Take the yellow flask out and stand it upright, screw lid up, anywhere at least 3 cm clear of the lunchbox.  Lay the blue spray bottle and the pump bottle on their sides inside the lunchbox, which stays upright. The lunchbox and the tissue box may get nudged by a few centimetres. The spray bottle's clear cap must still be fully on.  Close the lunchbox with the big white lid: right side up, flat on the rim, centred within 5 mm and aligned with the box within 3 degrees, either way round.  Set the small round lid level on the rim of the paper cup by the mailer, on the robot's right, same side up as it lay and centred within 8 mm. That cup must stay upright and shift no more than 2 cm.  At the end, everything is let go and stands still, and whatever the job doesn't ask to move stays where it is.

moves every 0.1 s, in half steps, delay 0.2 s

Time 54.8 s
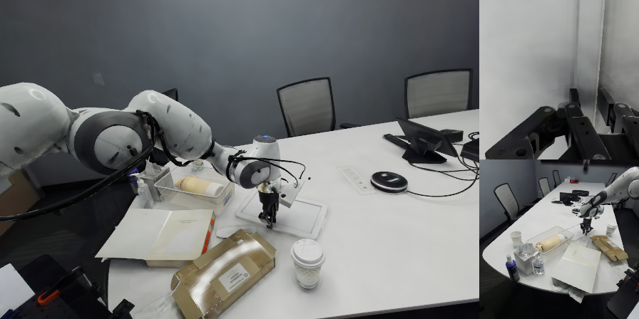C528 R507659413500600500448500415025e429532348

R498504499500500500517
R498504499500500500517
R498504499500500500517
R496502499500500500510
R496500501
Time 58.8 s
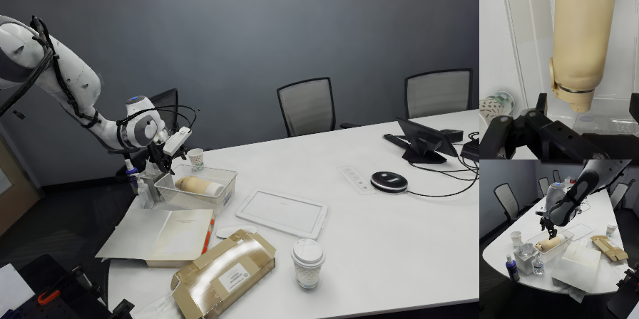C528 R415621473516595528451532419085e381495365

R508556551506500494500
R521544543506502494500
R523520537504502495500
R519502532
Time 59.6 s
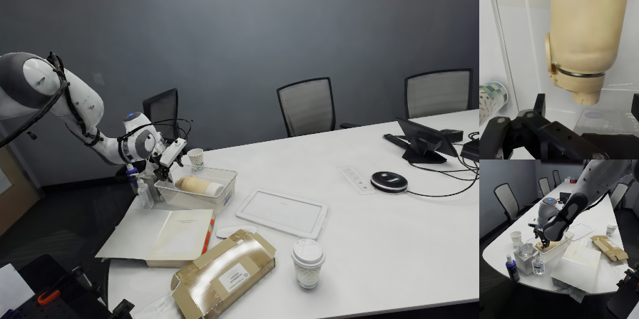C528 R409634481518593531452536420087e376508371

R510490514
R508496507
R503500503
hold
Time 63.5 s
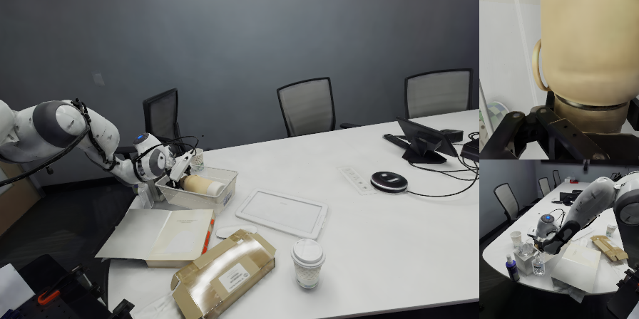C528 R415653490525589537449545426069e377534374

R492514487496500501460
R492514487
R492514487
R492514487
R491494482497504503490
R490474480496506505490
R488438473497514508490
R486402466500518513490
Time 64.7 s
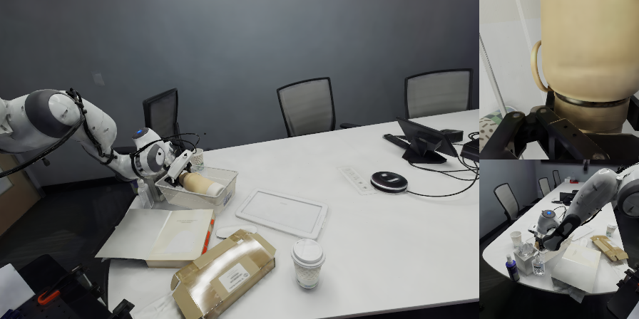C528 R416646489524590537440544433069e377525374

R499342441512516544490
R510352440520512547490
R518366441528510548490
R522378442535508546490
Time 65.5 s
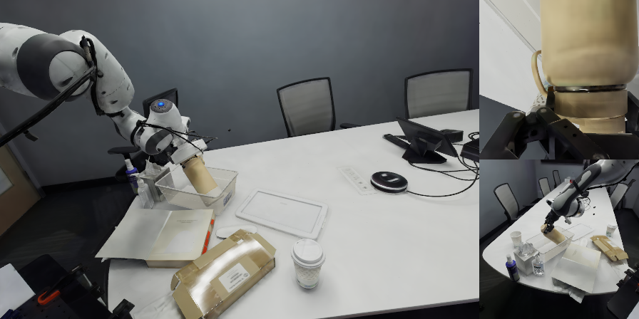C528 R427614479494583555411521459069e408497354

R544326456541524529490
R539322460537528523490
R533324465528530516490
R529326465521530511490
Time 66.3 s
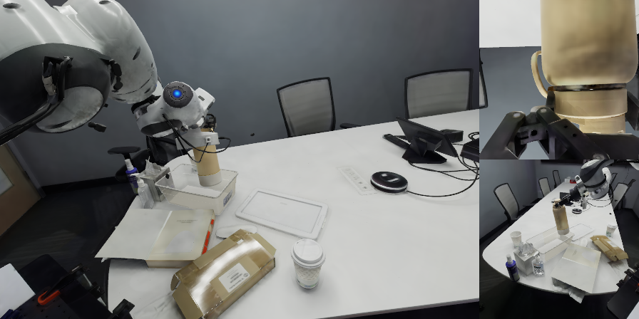C528 R452574465496557582400498496069e435492318

R622478400500516494490
R620486406499514491490
R617486417501510492490
R616486425501508492490
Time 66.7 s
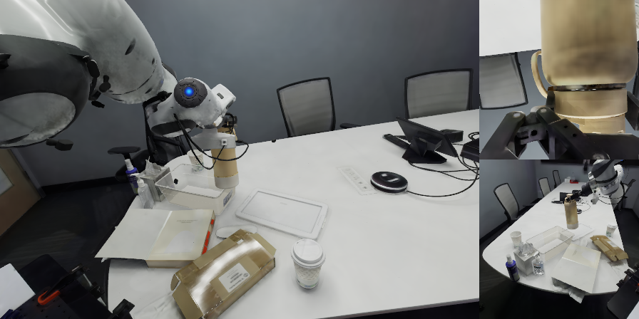C528 R474572449508556583401496512069e438490305

R621488429501506492490
R629486432501508490490
R634486435501508490490
R636484436501508490490
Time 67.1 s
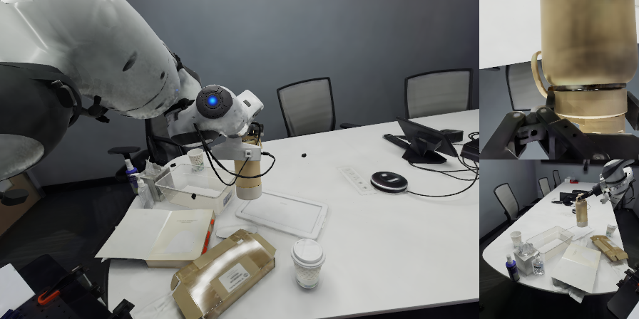C528 R496575433516556581403496522069e441493295

R637484438501506490490
R639484439501506490490
R643484440501508490490
R644486441501508490490
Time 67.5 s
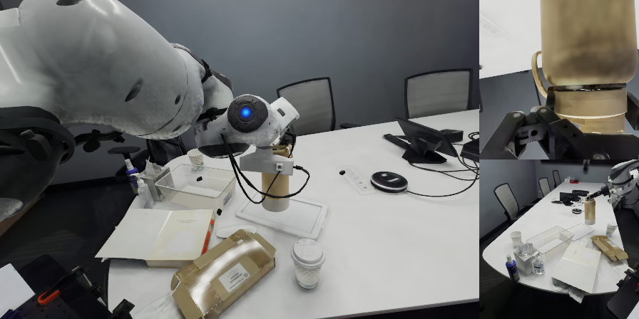C528 R519578418525555580405496532069e443498288

R643500445502508488490
R640512448502508488490
R632536454501510490490
R625554462501510490490
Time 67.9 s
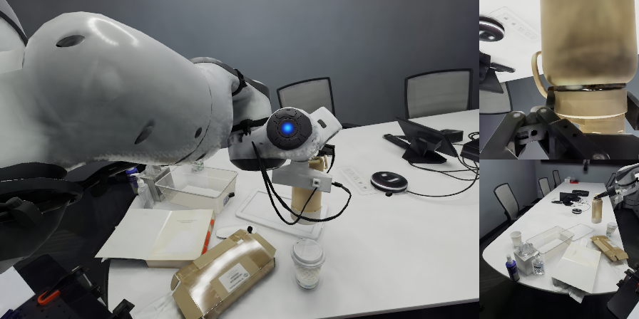C528 R542582404533554577409496542069e446505285

R604560478499508489490
R589556494499506489490
R566538512499502489490
R552520520499498489490
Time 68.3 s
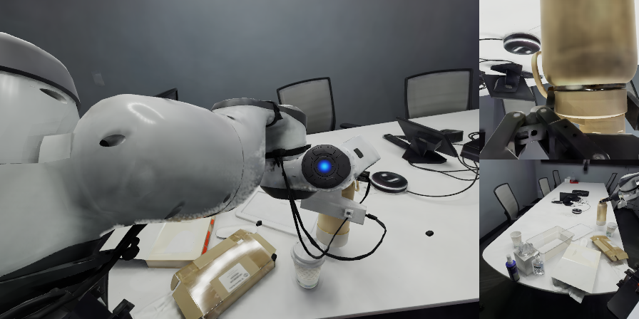C528 R559596391540554574414495551069e449517285

R542498525499496489490
R535484527498496489490
R524472529498494489490
R513472530496492488490
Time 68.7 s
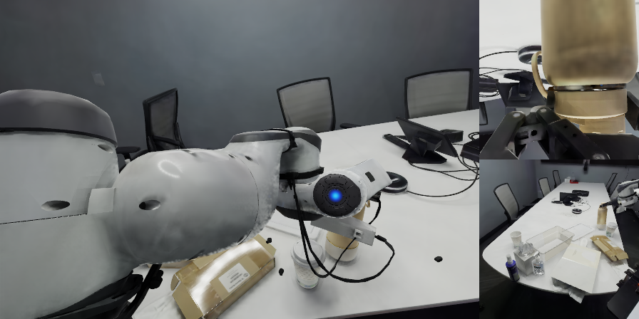C528 R566606388544553572416495555069e450528288

R507474530495490490490
R502474530495490490490
R501474530495490490490
R501474530495490490490
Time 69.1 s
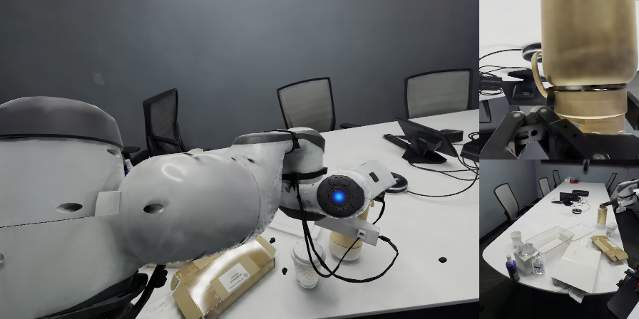C528 R568606388545552572417495556068e451529290

R499474527496492492490
R502474520497494495490
R502476511
R502482501
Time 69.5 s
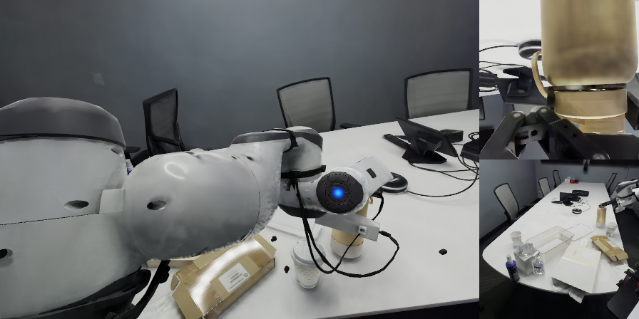C528 R568605391544552573415499553068e451530291

R501486496
R497490495
R495494496
R495498496
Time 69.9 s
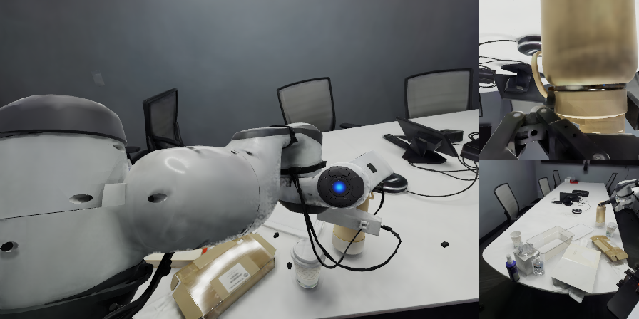C528 R569603392544552573415500552068e451529292

R493502496
R493504496
R493504496
R494502498
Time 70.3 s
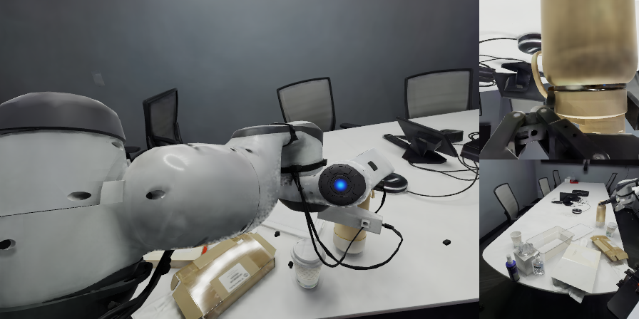C528 R569602392544552573414500552068e451529292

R496500499
hold
hold
hold
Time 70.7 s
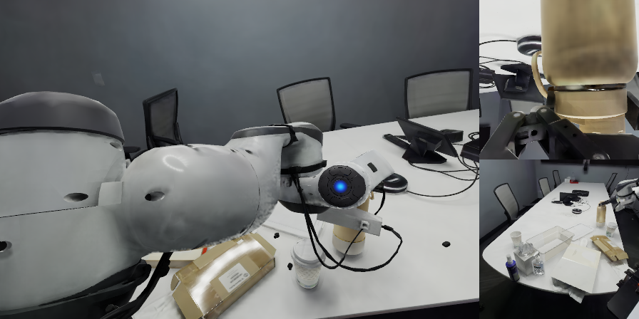C528 R568602392544552573414500551068e451529292

hold
hold
hold
hold
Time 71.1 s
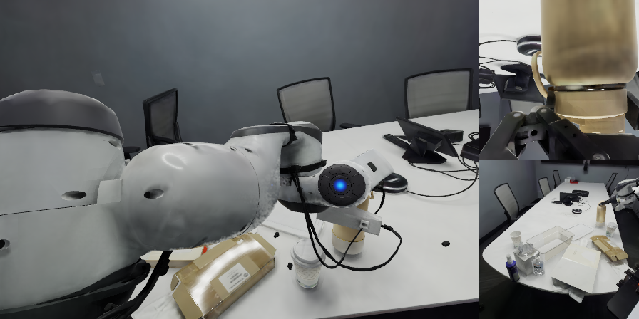C528 R568602392544552573414500551068e451529291

R500502500509500497490
R500504500516500495490
R500508500524500491490
R504512501529500489490
R507516498527502488490
R511518498525504487490
R514516496521504488490
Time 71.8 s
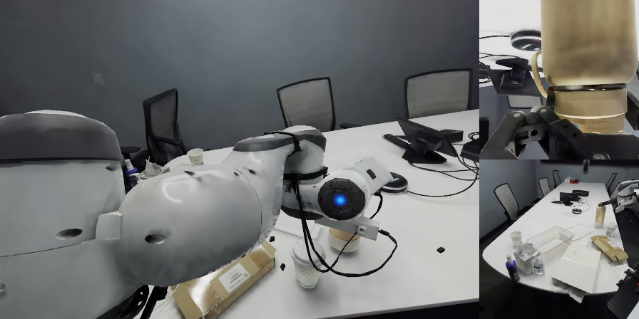C528 R566603392543546578414496550068e450533287

R516512497516504489490
R518510496512506489490e494548500
R521508494509506492490
R522508492506506494490
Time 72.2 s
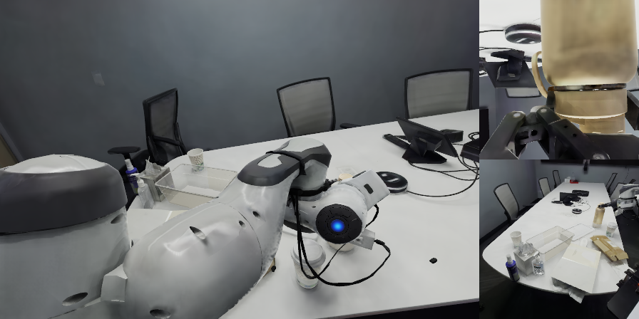C528 R565606393543539581413494549068e450541284

R521508494504506493490
R521510494504506495490
R521508494504506495490
R521508494504506495490
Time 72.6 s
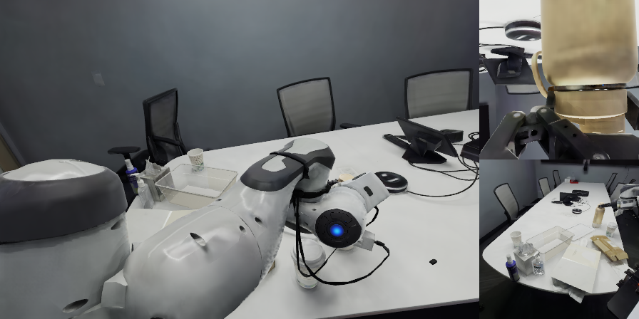C528 R565605393544537582413494549068e449542283

R518510496504504495490
R513510498
R509510499
R503510499
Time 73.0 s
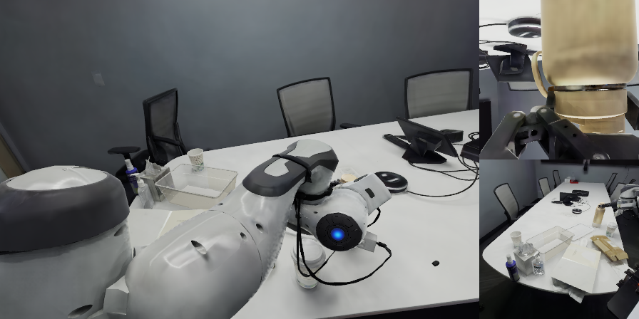C528 R567605392545535582414495550068e449544284

R500510500
R498510499
R497510497
R497510497
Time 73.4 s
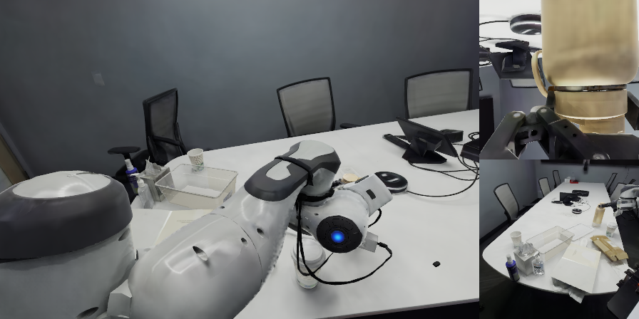C528 R568605392546534582414495551068e449545284

R497510497497500501520
R497510497497500501520
R497510497497500501520
R497504497497500501512
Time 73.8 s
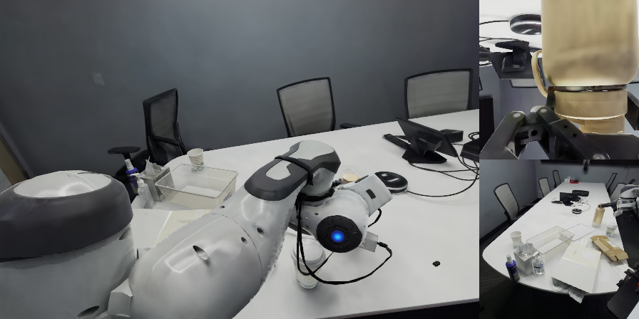C528 R568606392546534582414495551072e449545285

R498496499
R499488504
R499488504
R499488504
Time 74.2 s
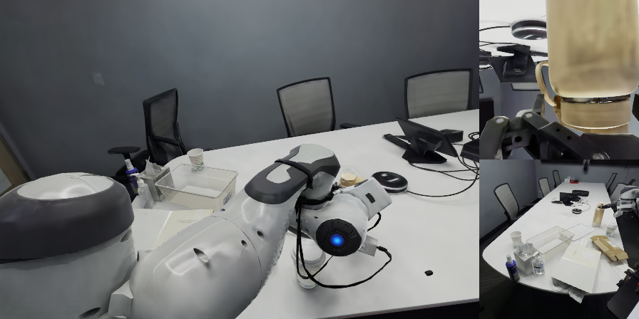C528 R568608391547535581414495551088e449546285

R499488504
R499490502
R497494501
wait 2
R496502499
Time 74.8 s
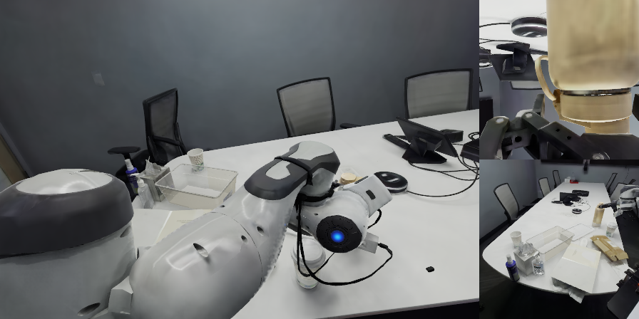C528 R568606392547535581414496551088e449545285

R496502499
R497502497
R499502497
R499502497
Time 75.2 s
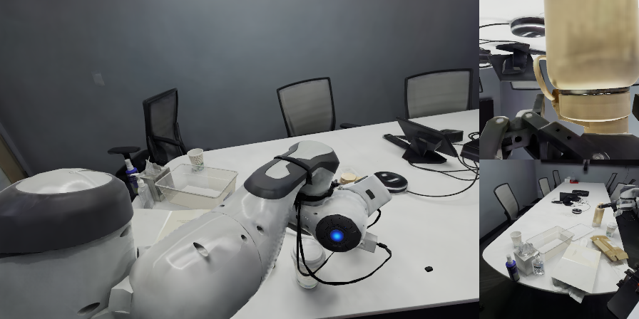C528 R568606392547535581414495551088e449545284

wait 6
R487488481
R479478463
R460460432
R442444409
R398444438492498506500
R358448475482498511500
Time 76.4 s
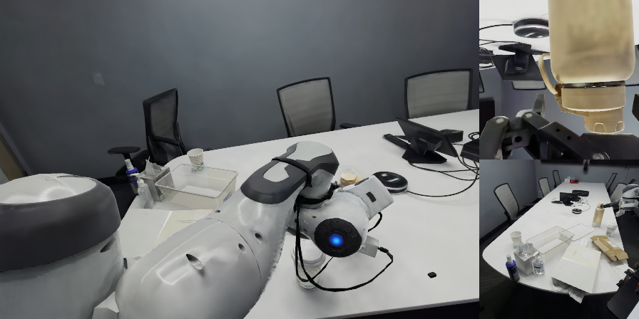C528 R566604386547535581414495552088e448542278

R327466532471498516500
R312482570461498521500
R311490586457498521495
R319488587453498520495
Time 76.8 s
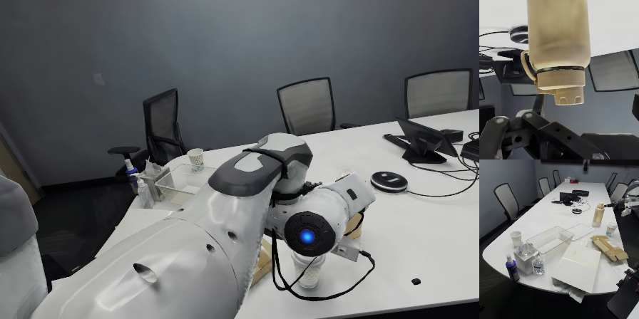C528 R549599382545542579415494552088e446530267

R328482584454500518494
R333478581454500518500
R335474584454500516500
R336470586455500514500
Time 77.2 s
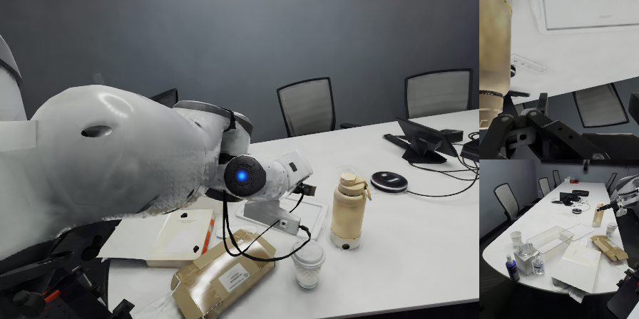C528 R521602395537562569415493552081e444507281

R340468587459498514500
R376460572472498509500
R384464569478496509500
R399476557484494509500
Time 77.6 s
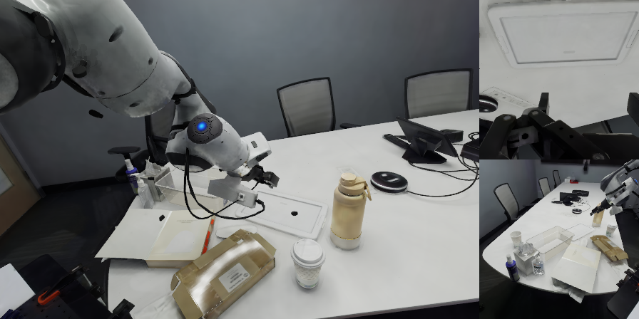C528 R500603406532579553416497555080e432484309

R377500558483494513495
R382512555487494513500
R359520567485492514500
R375524559487490513500
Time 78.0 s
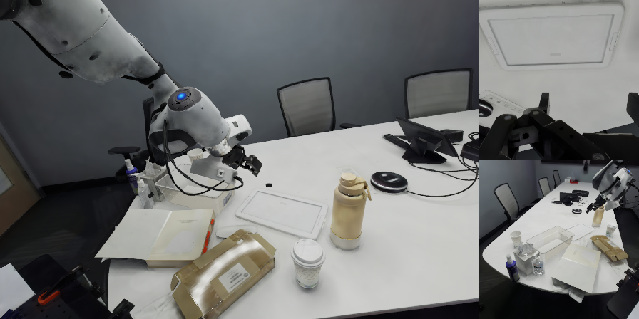C528 R490597412531584545418500557077e413472327

R350528570483488513500
R324530578481488513500
R300532587482490511500
R281532593484490509500
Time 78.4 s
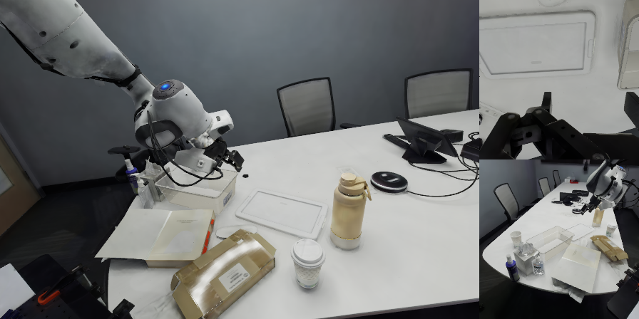C528 R476596420528587540419499558075e399470335

R278534590487490506500
R285536581488490504500
R293538576492492499500
R297542575495492496500
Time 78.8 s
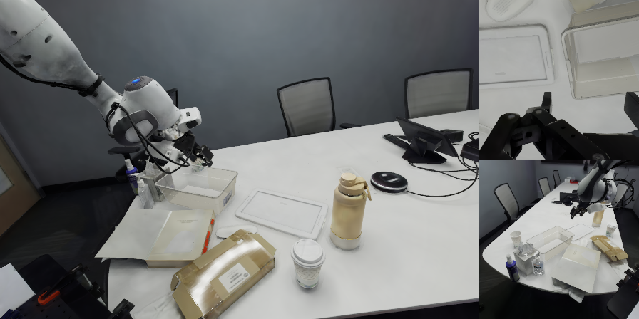C528 R450596433525590536420498560075e382468342

R299546576499492489500
R301548576503494484500
R304550575507494479500
R306550576510494476500
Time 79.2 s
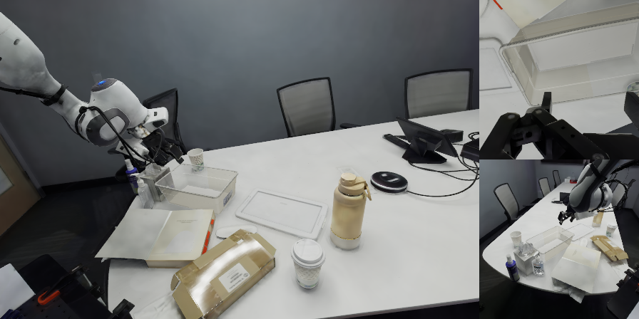C528 R423595444525589538421496562075e364469344

R307548576513494473500
R310546582516496472500
R311544586517496470500
R310546588517496468500
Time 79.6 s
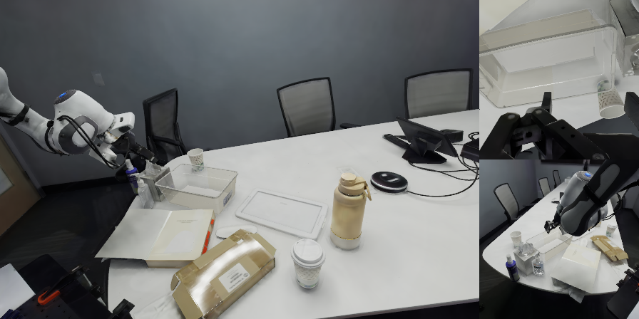C528 R396596453531584544423495564075e341476345

R310552588515496467500e307696460
R310558588515496467500e329714451
R323584592516496465500
R339610596517498463500
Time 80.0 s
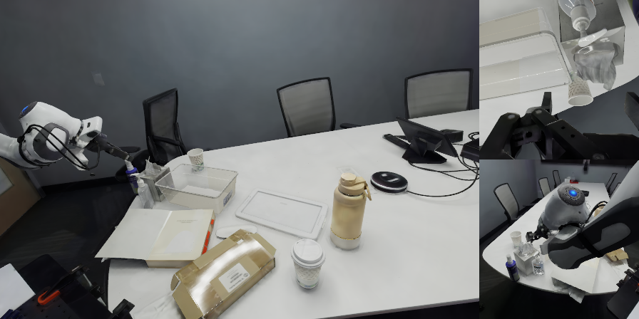C528 R369596464539576552425494566075e315493339

R376644591515496463500
R411670584510496463500
R450678567505494468500e509718530
R476672553501494471500e529676539
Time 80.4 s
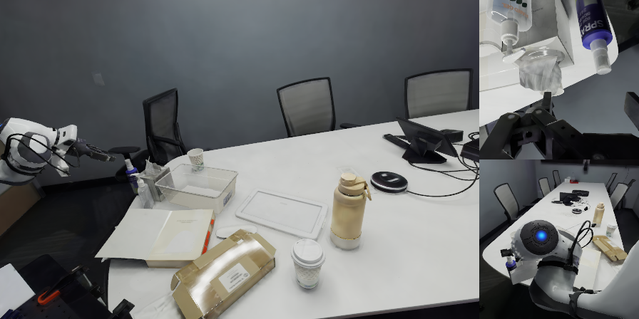C528 R346600477547566559428491569075e300518334

R490654537495494477500
R494634525491496482500
R492608510487496487500
R490594499487494489500e520544517
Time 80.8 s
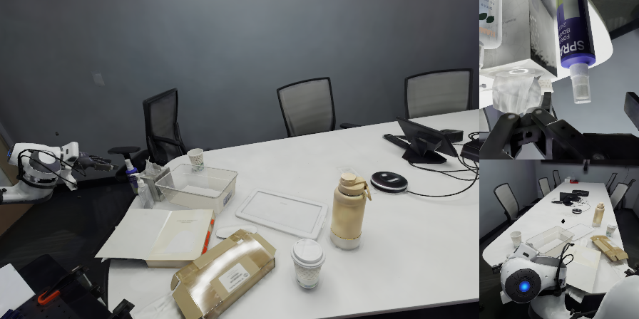C528 R342614486554556563428492569075e301539337

R491588489484494490500
R494586481484494492500
R494586479484494492500
R495586477481494494500
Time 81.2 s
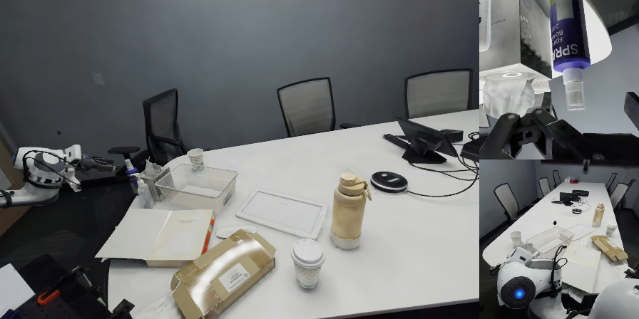C528 R342615489555553564428492569075e303543339

R494578479483494494500
R498558487487496494500
R500530494493496496500
R500508500
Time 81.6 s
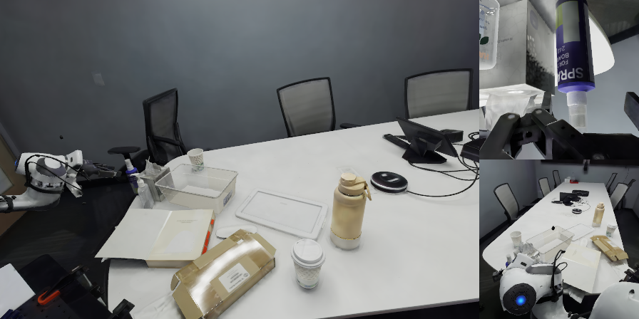C528 R341624486555556562427497568075e303545340

R499496502
R499492502
R500492500
R500492500
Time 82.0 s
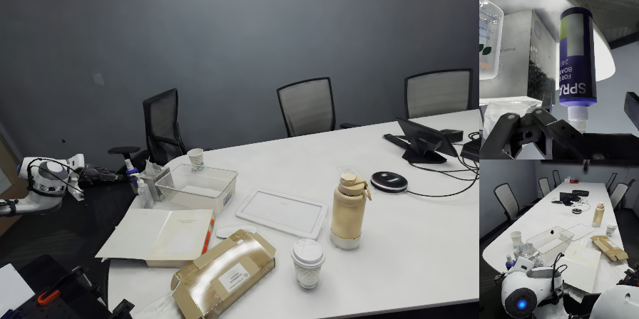C528 R341627486556556562426501567075e304547340

R501492498
R501492498
R501494498
R501496496
R501498496
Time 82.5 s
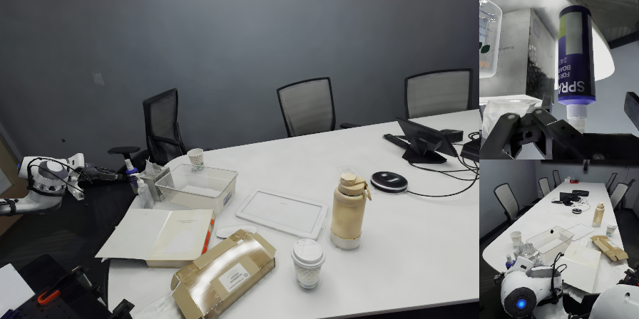C528 R341627487555556562425500567075e304547340

R501500496
R501500496
R501502496
R499502496
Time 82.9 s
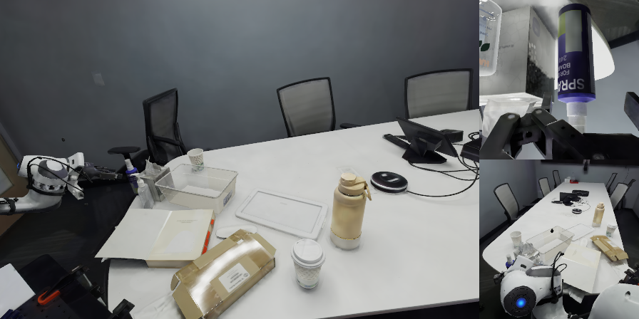C528 R341626487555556562426500567075e304547340

R499502497
R497502497
R497502497
R509512510500502500500
R525524521
R540538539
R551552555500504500500e564524568
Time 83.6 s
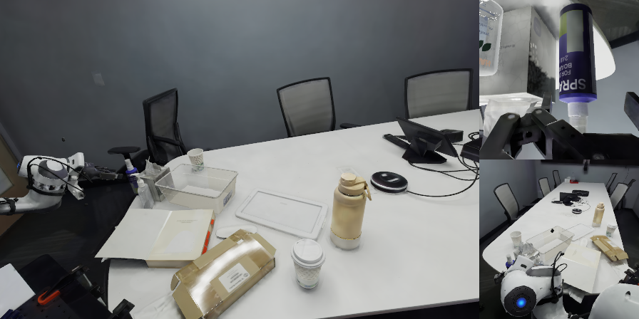C528 R342626486556556561426500567075e305547341

R549554561e571524572
R543552559
R530542550
R516538541
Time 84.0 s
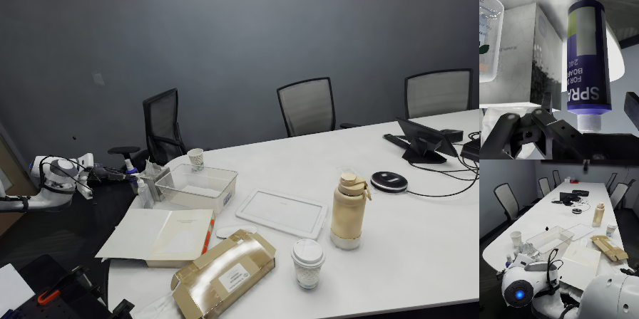C528 R349631491557557560427501568075e310548347

R507536530e542518533
R503536522e537512529
R503530516
R502522511
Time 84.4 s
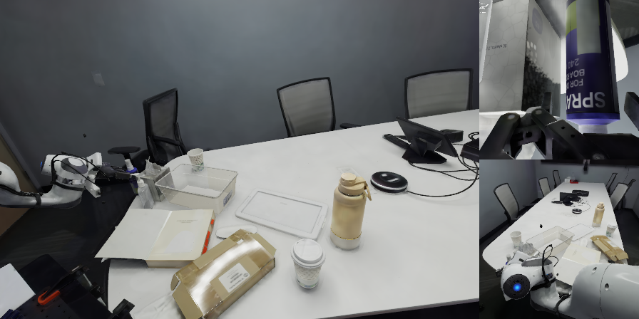C528 R352633496557557560427501568075e315549352

R501514511
R499514508
R500514506501502503460
R503514505501502503460
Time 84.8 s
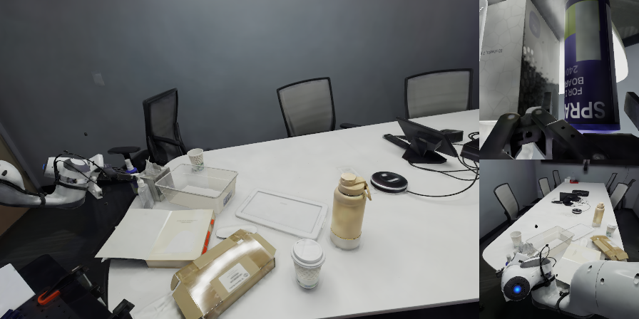C528 R352635497557556560427501568075e317549354

R503512503500502500460
R503508503500502500460
R502506501500500500460
R500506500500500500460
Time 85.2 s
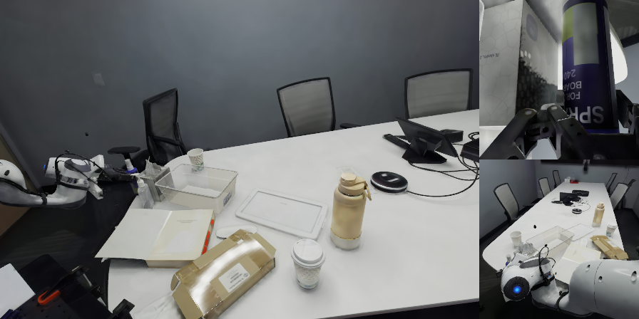C528 R352636497556556560427500568052e318549355

R501506498500500500460
R501504498500500500460
R501504498
R501504498
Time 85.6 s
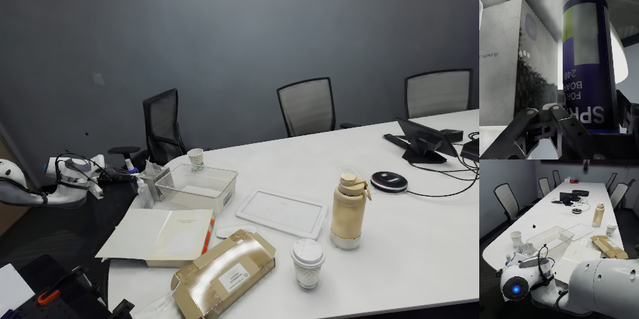C528 R353636498557556560427500569050e319548355

R501504498
R501504498
R501504498
R499484497
R497464497
R496426494
R492388493
R489346490e456374479
R487320487e456354475
R493312483496498499490
R496316473492496499490
